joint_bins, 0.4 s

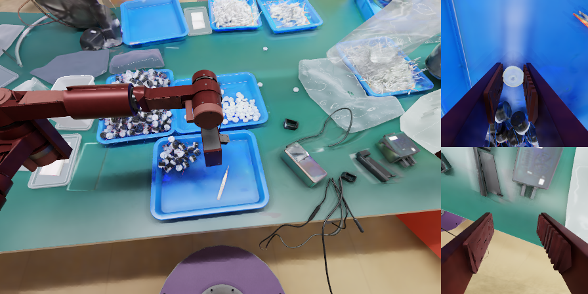R joints 56 21 -39 -98 102 87 -6, 437 -562 155, 0 -1 -100, 50 -87 1, 43. L joints -8 88 2 -85 -81 87 -2, 504 33 18, 1 0 -100, -99 -15 -1, 18. Base. Head 0 60. Camera 185 0 610, 50 1 -87, 0 -100 -1

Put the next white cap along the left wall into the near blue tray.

128 128 128 128 128 128 128 116 129 128 128 128 128 128 128 92 128 128 128 128 128
